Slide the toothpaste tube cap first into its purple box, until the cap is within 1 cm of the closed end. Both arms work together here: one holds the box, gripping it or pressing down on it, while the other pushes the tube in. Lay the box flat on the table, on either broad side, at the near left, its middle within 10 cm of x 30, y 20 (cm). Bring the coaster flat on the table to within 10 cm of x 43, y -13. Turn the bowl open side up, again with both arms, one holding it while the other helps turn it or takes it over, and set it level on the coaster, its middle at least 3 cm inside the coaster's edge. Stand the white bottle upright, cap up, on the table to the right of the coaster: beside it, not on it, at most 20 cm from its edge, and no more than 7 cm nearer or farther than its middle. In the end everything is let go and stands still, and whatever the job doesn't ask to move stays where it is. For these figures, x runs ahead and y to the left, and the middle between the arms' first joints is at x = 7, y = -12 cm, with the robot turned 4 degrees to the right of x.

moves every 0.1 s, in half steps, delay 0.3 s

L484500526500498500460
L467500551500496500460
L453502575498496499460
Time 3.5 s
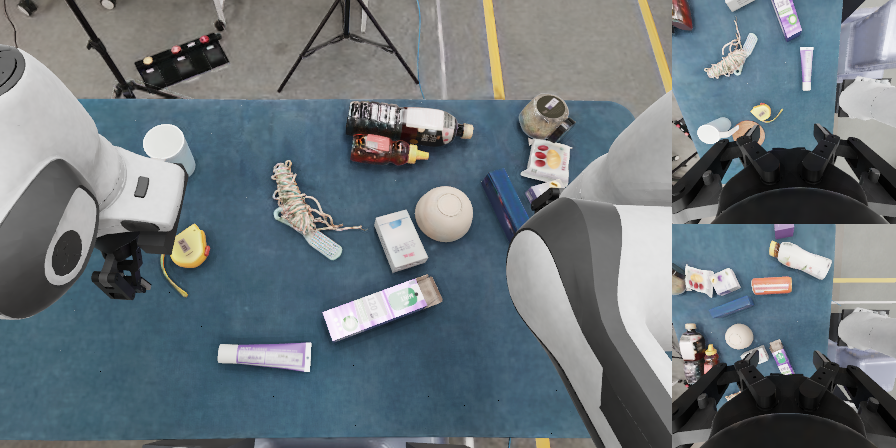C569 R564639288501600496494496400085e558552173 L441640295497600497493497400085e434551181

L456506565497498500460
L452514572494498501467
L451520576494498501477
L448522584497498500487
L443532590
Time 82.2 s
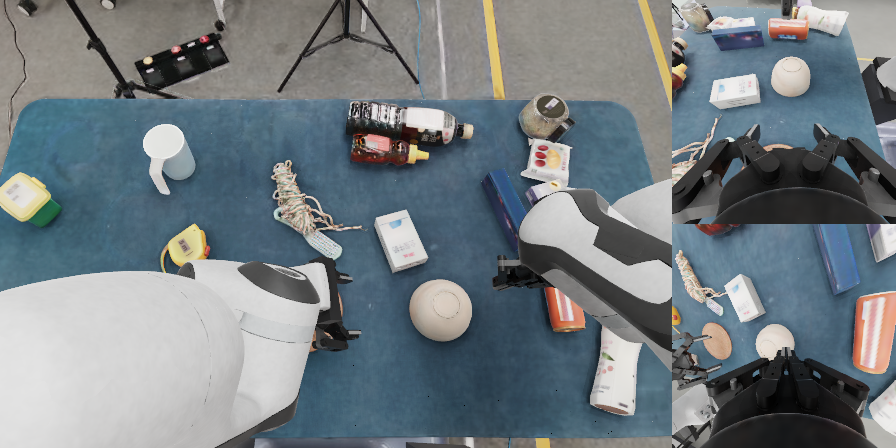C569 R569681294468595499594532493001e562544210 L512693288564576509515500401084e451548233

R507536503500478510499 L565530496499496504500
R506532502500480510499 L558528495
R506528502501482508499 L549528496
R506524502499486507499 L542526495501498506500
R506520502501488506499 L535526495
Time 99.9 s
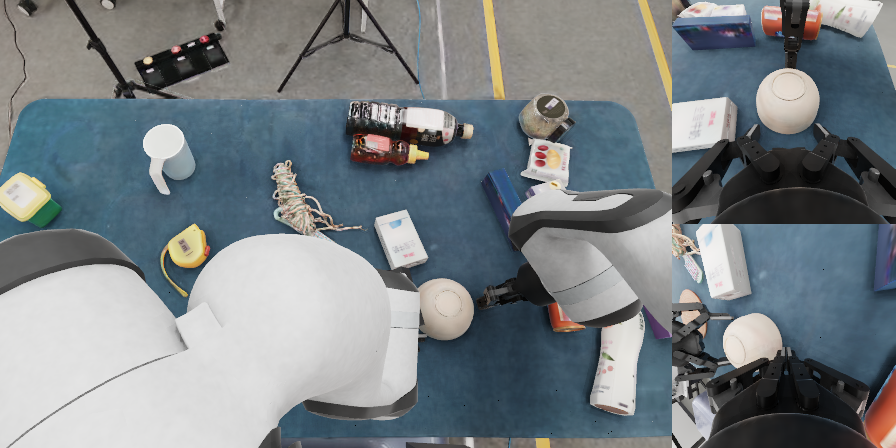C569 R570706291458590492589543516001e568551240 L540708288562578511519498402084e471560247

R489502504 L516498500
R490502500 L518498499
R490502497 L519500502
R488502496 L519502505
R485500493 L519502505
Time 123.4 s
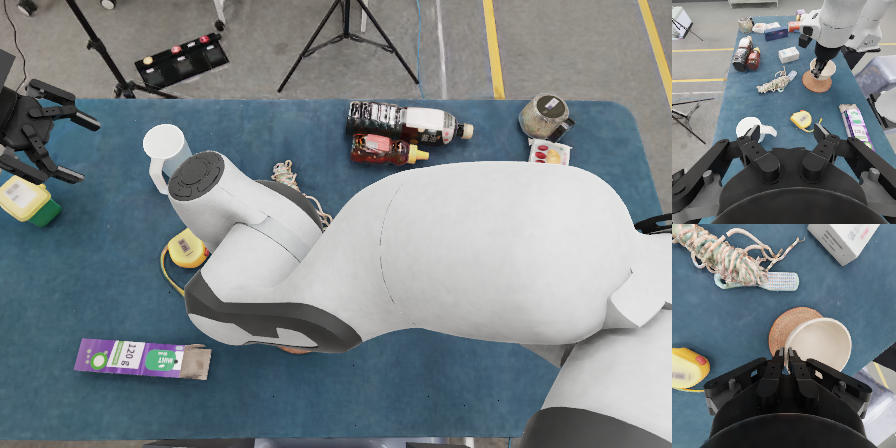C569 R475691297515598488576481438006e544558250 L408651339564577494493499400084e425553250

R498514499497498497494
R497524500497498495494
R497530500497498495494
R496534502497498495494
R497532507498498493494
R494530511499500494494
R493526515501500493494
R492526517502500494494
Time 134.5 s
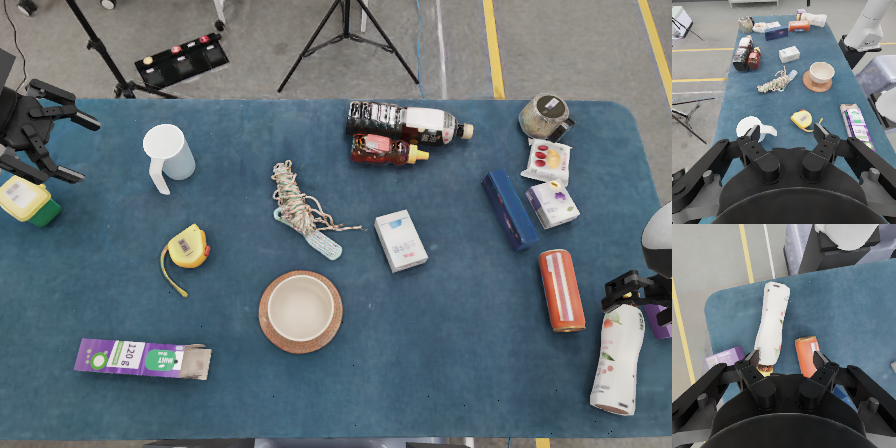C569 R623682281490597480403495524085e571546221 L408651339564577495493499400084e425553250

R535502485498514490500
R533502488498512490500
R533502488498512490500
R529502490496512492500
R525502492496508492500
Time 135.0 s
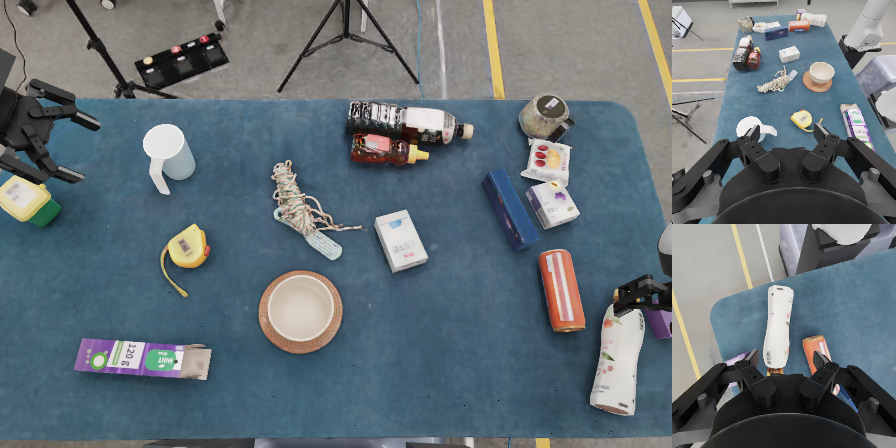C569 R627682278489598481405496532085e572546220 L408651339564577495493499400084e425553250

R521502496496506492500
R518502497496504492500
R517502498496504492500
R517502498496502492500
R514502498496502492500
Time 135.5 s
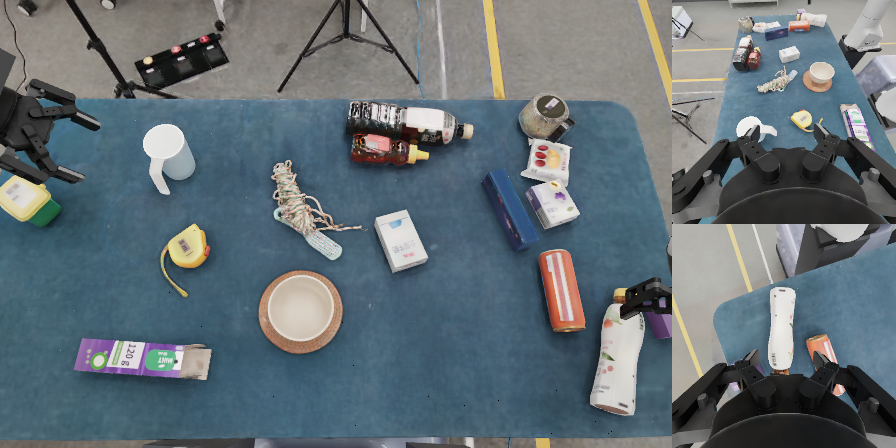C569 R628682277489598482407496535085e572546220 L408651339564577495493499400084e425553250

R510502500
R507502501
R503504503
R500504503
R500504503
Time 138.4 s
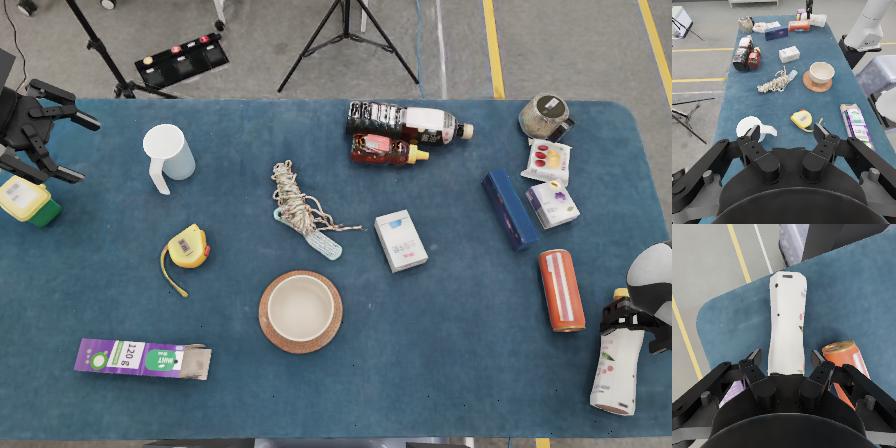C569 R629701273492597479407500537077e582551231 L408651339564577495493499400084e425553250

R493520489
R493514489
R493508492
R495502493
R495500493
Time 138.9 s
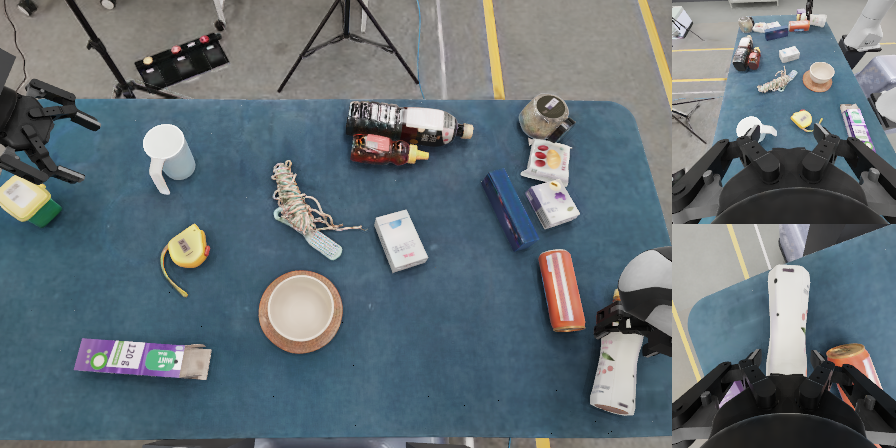C569 R629705272492597479407500536077e584552233 L408651339564577495493499400084e425553250

R495500493
R495500493
R495500493
R494498495
R495496496
R498496499
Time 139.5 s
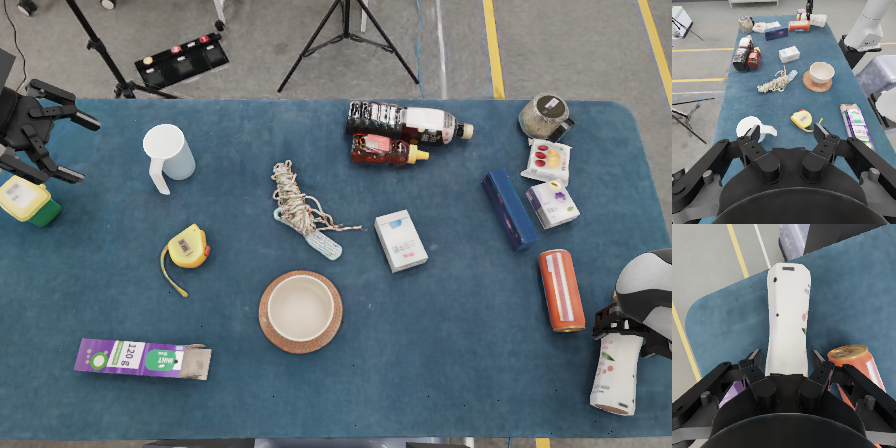C569 R629706272492598479407500537077e584552234 L408651339564577495493499400084e425553250

R500494500
R500492500503500500488
R500492500503500500488
R500492500502500501482
R500494500500500500491
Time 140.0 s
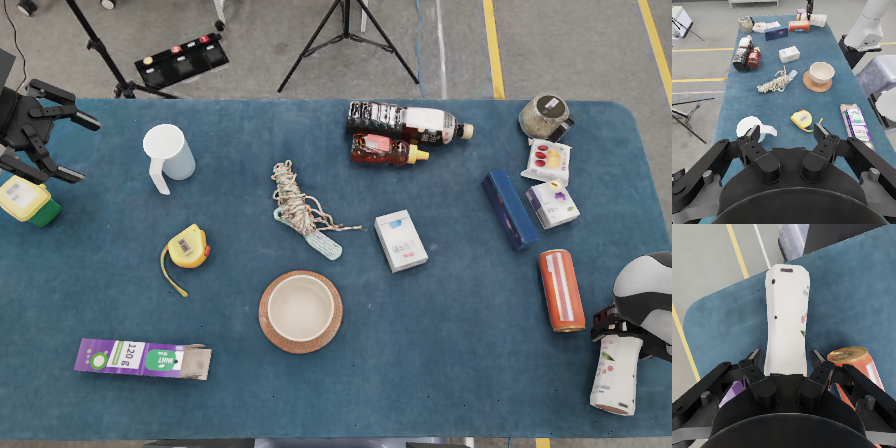C569 R628706272492598480407500537074e584552233 L408651339564577495493499400084e425553250

R501496498500500500460
R500498497499500502460
R500500497499500502460
R500502497499500502460
R501500498499500502460
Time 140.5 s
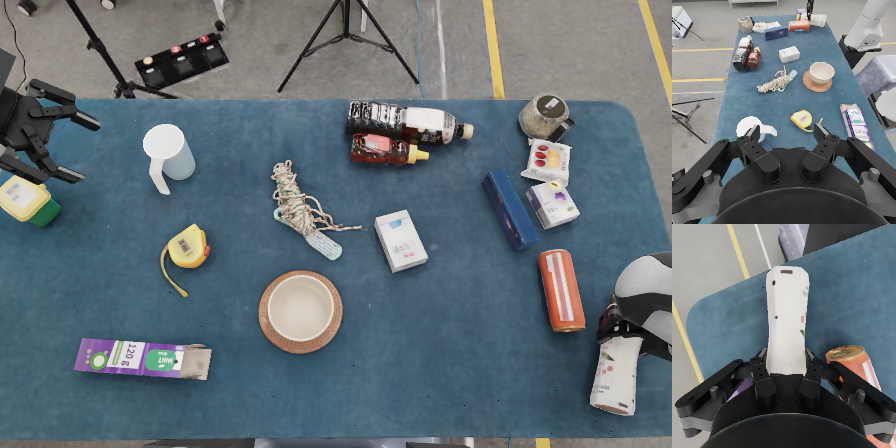C569 R628705272493598481407500537051e583551232 L408651339564577495493499400084e425553250

R501500498499500502460
hold
hold
hold
hold
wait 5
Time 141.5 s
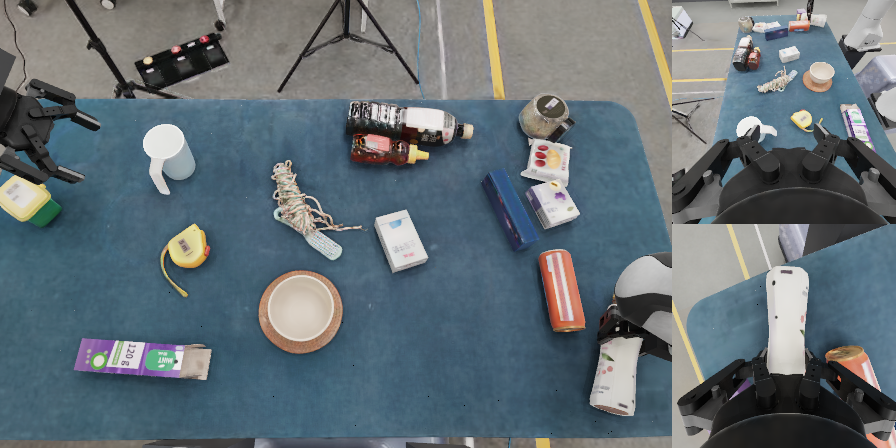C569 R628705272493598481407500537051e583551232 L408651339564577495493499400084e425553250

hold
R499502504
R499502504
R501502506
R501502506
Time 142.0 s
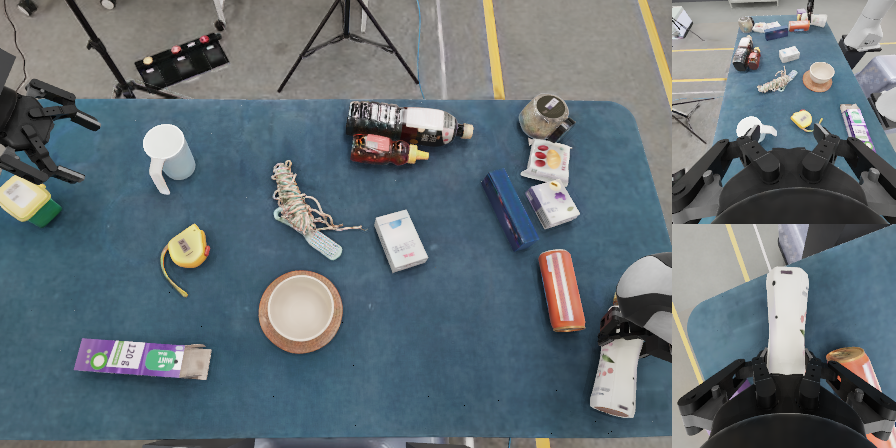C569 R628705271492598480407500537051e582551231 L408651339564577495493499400084e425553250

R501502506
R501502506
R502502504
R500502503
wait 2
R500466503
R500430503
R488408508507494503490
R476390514513490506490
R453394524524482512490
R435404527532476518490
R418420529536470522490
R409430530538468523490
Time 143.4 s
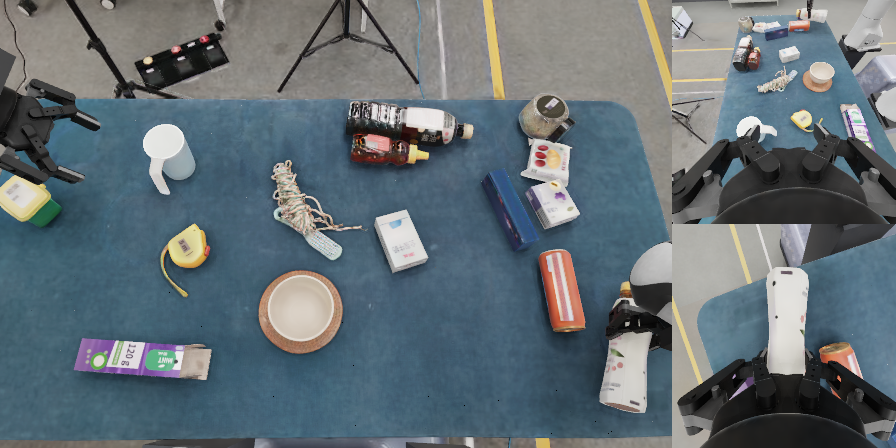C569 R628696274491598482406497533051e579549228 L408651339564577495493499400084e425553250

R405438529540466524490
R405442529540466524490
R405446526541466523490
R406448522542466524490
R402452519542466524490
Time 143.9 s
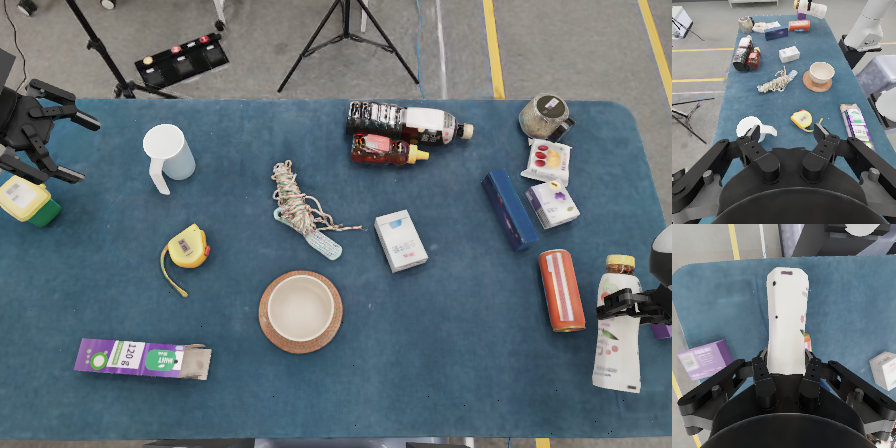C569 R615685283477597501403477509051e570545217 L408651339564577495493499400084e425553250

R402454516542466524490
R399456517542466524490
R398458515544466525490
R396462514543468527490
R396464511543468527490
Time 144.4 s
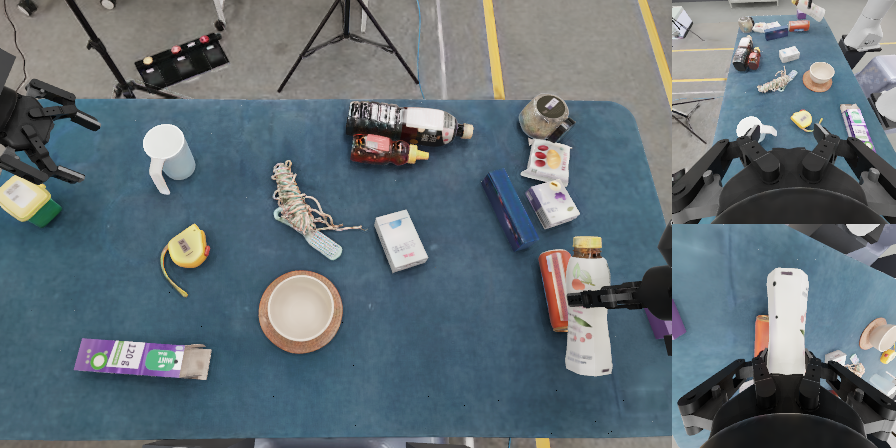C569 R600679289461591516409464479051e566544211 L408651339564577495493499400084e425553250

R396466511543468527490
R394468510543468527490
R396470508543468527490
R395472506543470527490
R397476504541470528490
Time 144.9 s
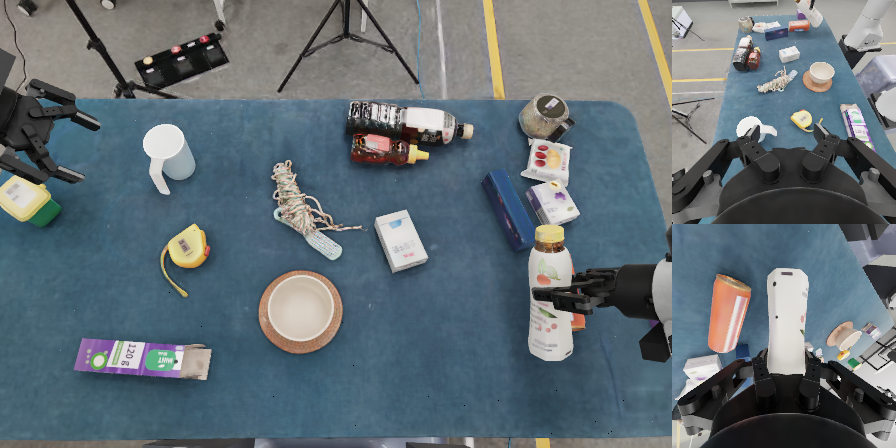C569 R583675292443578525423459450051e566544209 L408651339564577495493499400084e425553250

R398480503540468527490
R400486499540468527490
R402490498539468529490
R403494493539468529490
R405496490539468529490
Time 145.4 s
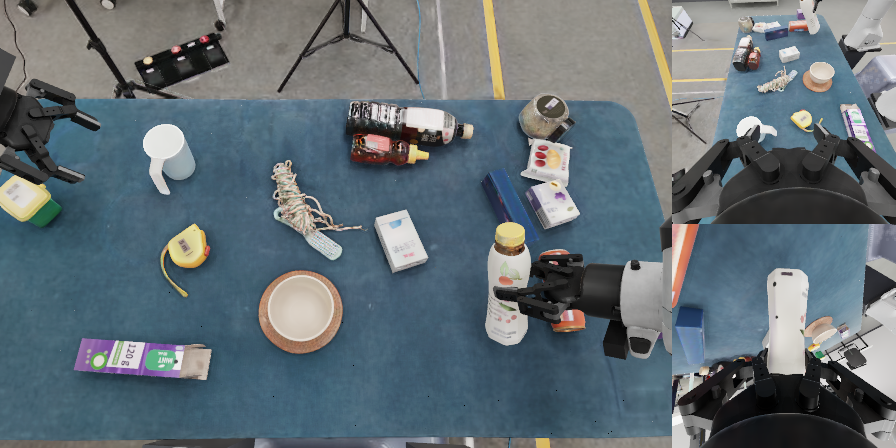C569 R565672294426561527444465425051e567544212 L408651339564577495493499400084e425553250

R406500486537468527490
R407502484536468529490
R414504485534470528490
R424504490531474525490
R435504491525478520490
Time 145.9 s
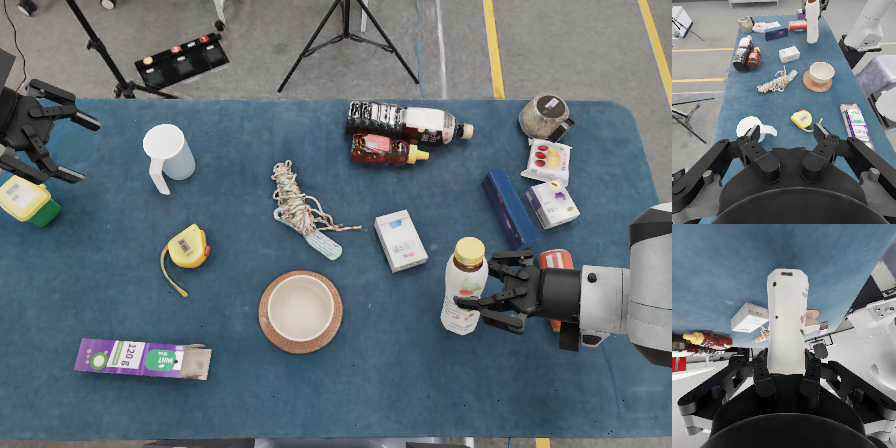C569 R547673291412543520468479408051e569546222 L408651339564577495493499400084e425553250

R454500496516486515490
R461496497513490513490
R466492498513492513490
R467490496511492512490
R467490496508492512490
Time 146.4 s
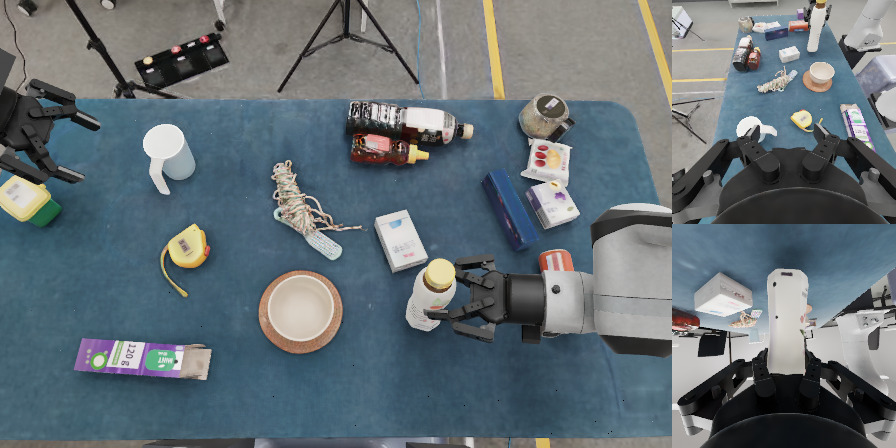C569 R537675289406531512484491402051e570549233 L408651339564577495493499400084e425553250

R468492495508492512490
R470492496507494511490
R470492496507494511490
R473492496505494509490
R477490497504496508490
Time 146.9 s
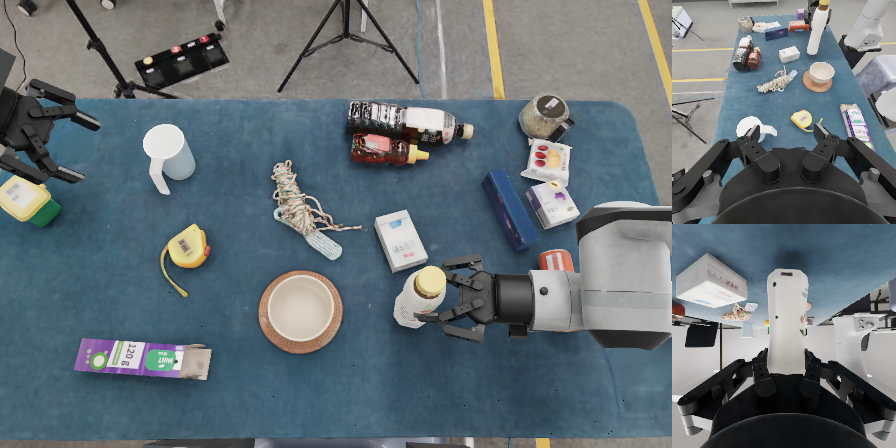C569 R533676288404526508491497400051e570551238 L408651339564577495493499400084e425553250

R483488499502500507490
R487488500501502506490
R490486500
R490486500
R490484500
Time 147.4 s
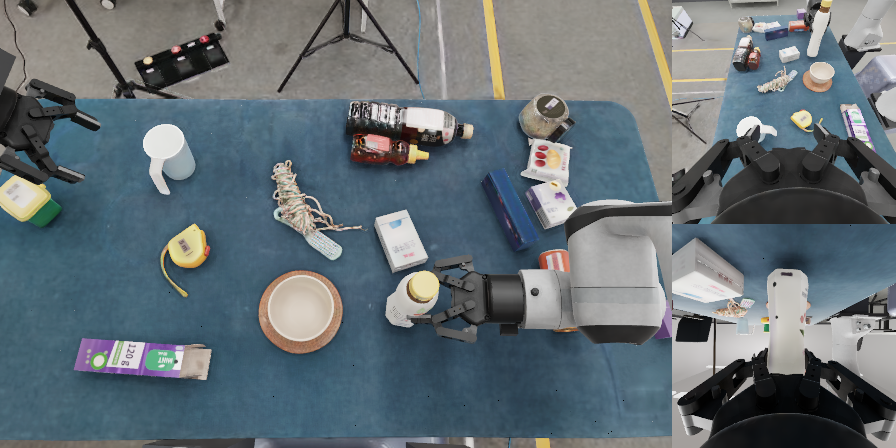C569 R531676288403524506494500400051e570552240 L408651339564577495493499400084e425553250

R491486498
R495490496
R498494496
R501496496
R501496496
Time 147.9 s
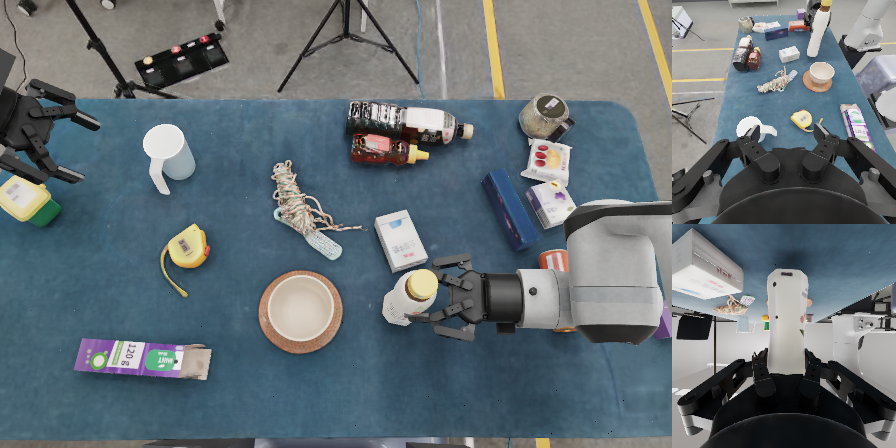C569 R529675288403522507493501400051e570552240 L408651339564577495493499400084e425553250

R501496496
R498496496
R498496499
R498496499
hold
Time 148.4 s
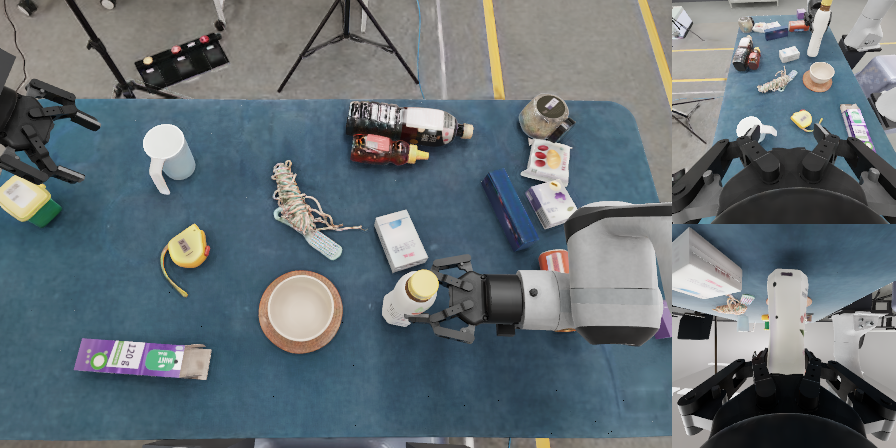C569 R530675288403521507493500400051e570552240 L408651339564577495493499400084e425553250

hold
hold
hold
hold
hold
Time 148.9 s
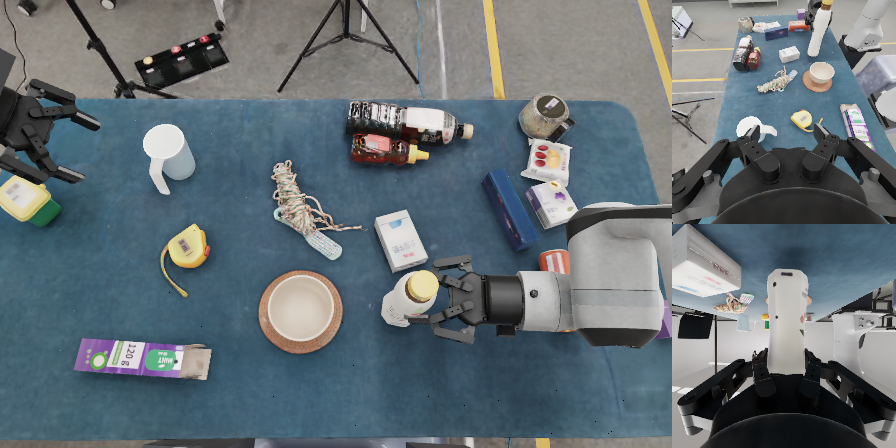C569 R529674287403521507493500400051e570551240 L408651339564577495493499400084e425553250

R500518503
R502528504
R501536506500498500490
R501542506
R502546507
R502546510
R501544511504498501490
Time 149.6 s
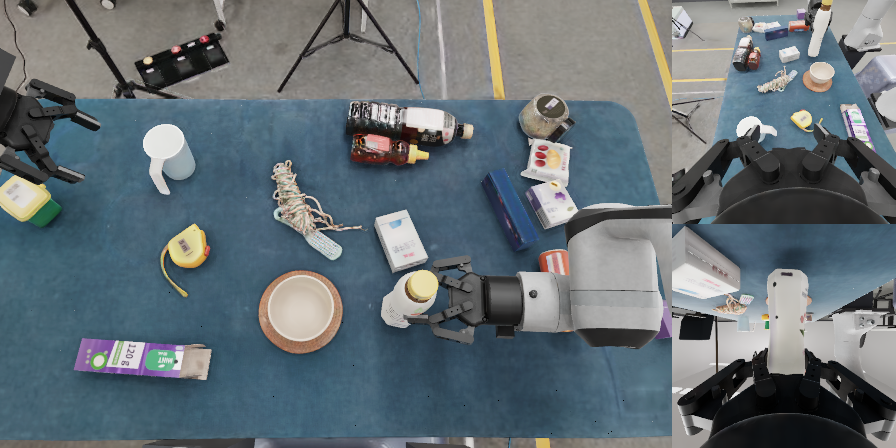C569 R529676287403521508492498400051e570552241 L408651339564577495493499400084e425553250

R501542511
R501542508504496501490
R499538507504496501490
R499530507506496499490
R499524507507496501490
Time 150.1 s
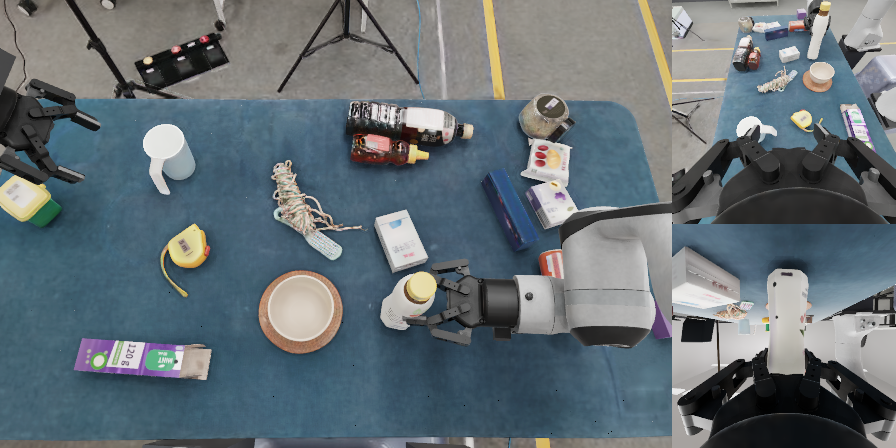C569 R530680287403521508491497400051e571554245 L408651339564577495493499400084e425553250

R499520507507496501490
R499518507507496501490
R498518506504496501534
R499516504504498501534
R500514503503498500534
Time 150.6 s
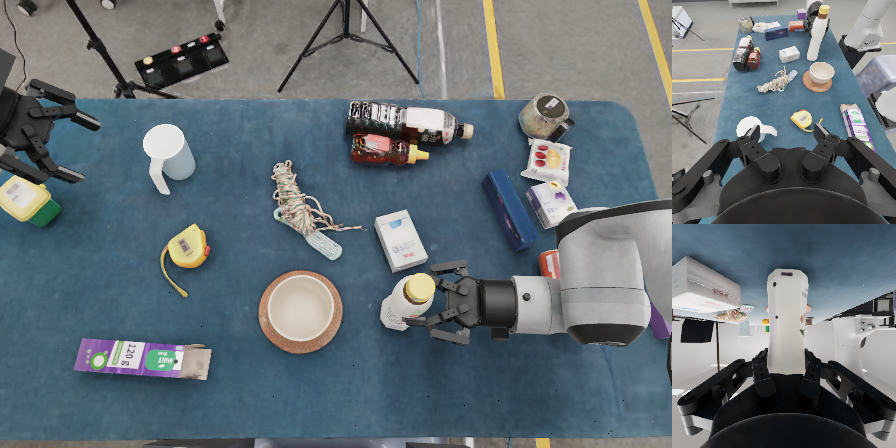C569 R530682288403521508492498400051e571556248 L408651339564577495493499400084e425553250

R503512500502500501526
R505510497500500500518
R505508497498500499509
R504504498
hold
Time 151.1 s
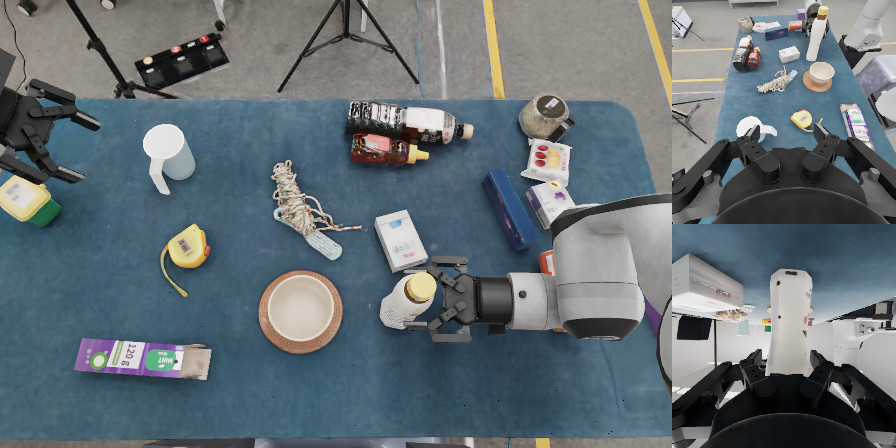C569 R529683289402520507493500400084e571557250 L408651339564577495493499400084e425553250

hold
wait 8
R527492496
R549484493
R572474494
R585464494
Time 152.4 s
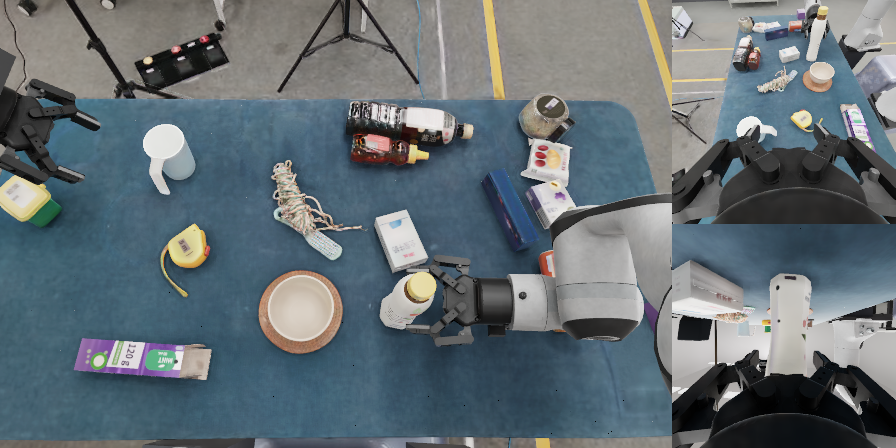C569 R530684289402520507493500400085e572557250 L408651339564577495493499400084e425553250

R587442493
R586424492
R582402491
R580386493
R555410493
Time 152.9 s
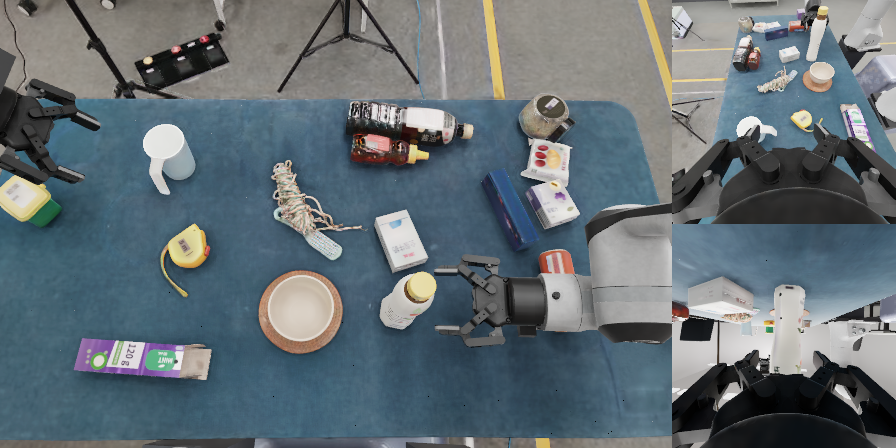C569 R544679288403522507493501400085e575555245 L408651339564577495493499400084e425553250

R529440493
R508468491
R494486488496498505500
R492494488495498506500
R493496489496498505500
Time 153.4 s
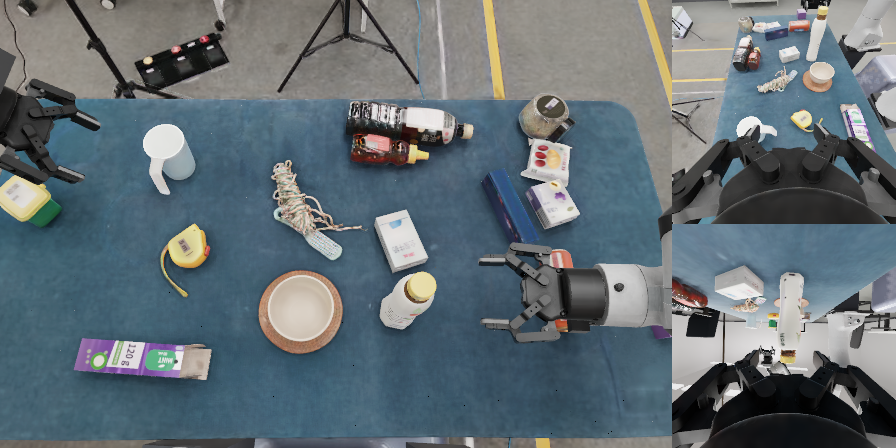C569 R555666288403523508492502400085e576550234 L408651339564577495493499400084e425553250

R496500492
R498502496
hold
hold
hold
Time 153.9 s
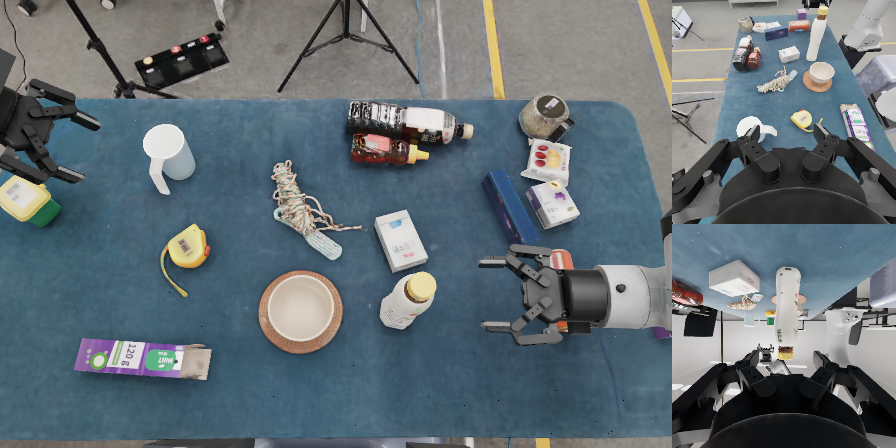C569 R554665286402521507493500400085e576550234 L408651339564577495493499400084e425553250

hold
hold
hold
hold
hold
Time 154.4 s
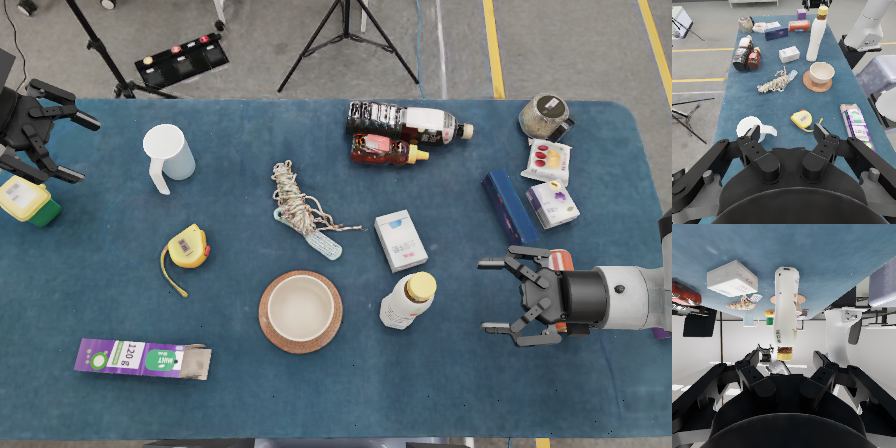C569 R554665286402521507493499400085e576550234 L408651339564577495493499400084e425553250

hold
hold
hold
hold
hold
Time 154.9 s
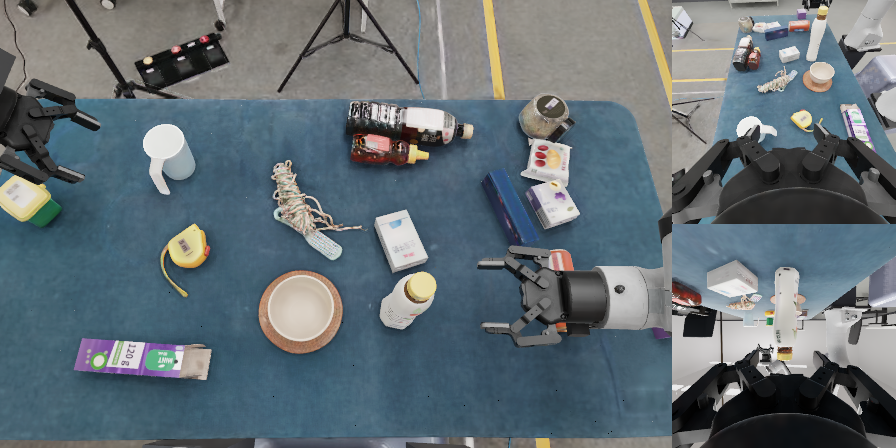C569 R554665286402521507493499400085e576550234 L408651339564577495493499400084e425553250

hold
hold
hold
hold
hold
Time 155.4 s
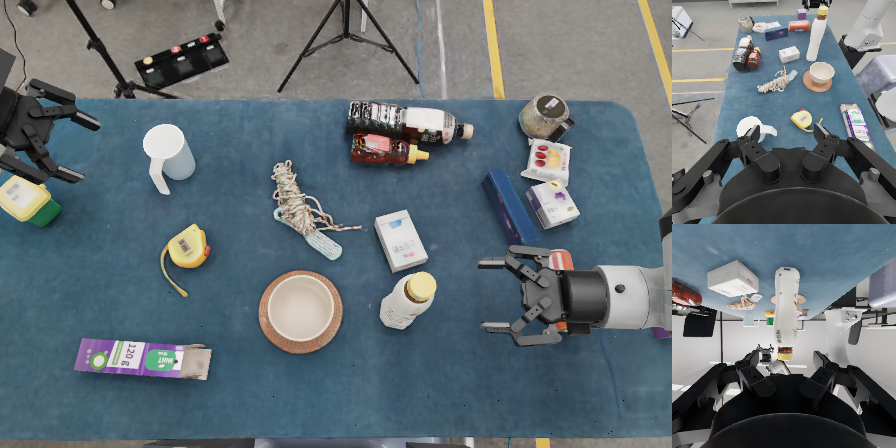C569 R554665286402521507493499400085e576550234 L408651339564577495493499400084e425553250

done
